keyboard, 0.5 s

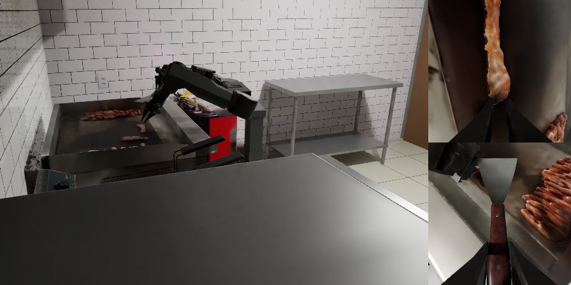R -341 493 2283, -32 67 -68, -90 0 43, 24. L -389 600 2008, -52 75 -42, -77 -62 -15, 15. Base. Camera 995, 0 34 94, 100 0 0

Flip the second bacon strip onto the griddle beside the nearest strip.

R> x24 L> d15 r12 w12 i1 e1 l1 z30
